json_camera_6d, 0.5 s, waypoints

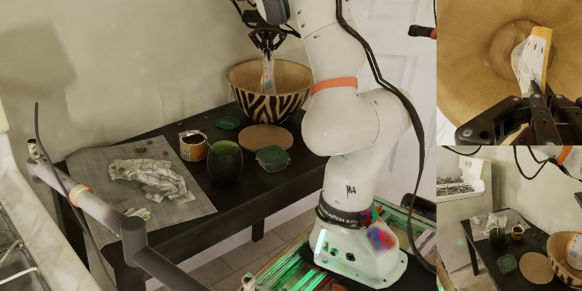R 167 -301 1719, 5 86 51, -94 -13 30, 7. Camera 871, 0 -85 -53
{"arm": {"position": [0.167, -0.301, 1.719], "rotation": [-0.326, 0.497, -0.804, -0.944, -0.126, 0.305], "gripper": 0.007}}

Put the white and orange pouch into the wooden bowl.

{"arm": {"position": [0.162, -0.266, 1.743], "rotation": [-0.329, 0.498, -0.803, -0.944, -0.170, 0.281], "gripper": 0.000}}
